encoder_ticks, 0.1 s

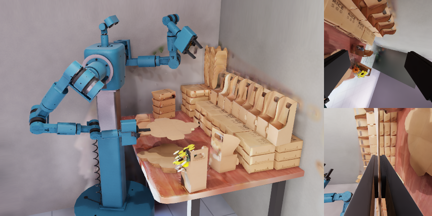R joints 49 -99 57 111 6 12 -120, 270 -180 170, 94 34 -1, -3 4 -100, 2. L joints -4 93 98 90 -38 -123 80, 533 99 575, 67 -48 -57, 46 -33 82, 72. Camera 512 -1778 896, -9 93 -34, 99 10 0
2608,920,2697,3315,2116,2181,679,2,2008,3101,3158,3069,1611,649,2958,72

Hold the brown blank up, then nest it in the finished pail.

2616,900,2696,3331,2108,2150,673,0,2008,3101,3158,3069,1611,649,2958,72
